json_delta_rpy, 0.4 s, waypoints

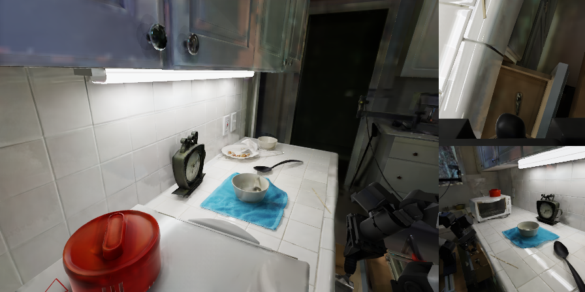R 149 -61 163, 37 -34 -87, -91 -32 -26, 29. Camera 275 560 679, 44 -83 -34, -88 -48 3

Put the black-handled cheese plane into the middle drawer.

{"arm": {"position": {"x": 2.3, "y": -3.5, "z": 1.8}, "rotation": {"roll": -1.2, "pitch": -1.4, "yaw": -1.1}, "grip": 0.00}}
